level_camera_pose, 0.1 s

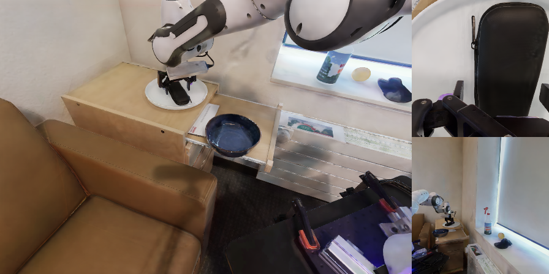R -93 447 726, -6 98 17, -92 1 -38, 85. Camera 470, 4 70 72, 100 -6 0
R477612431494598517408501462085

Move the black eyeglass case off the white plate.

R476612432493598517408500461085
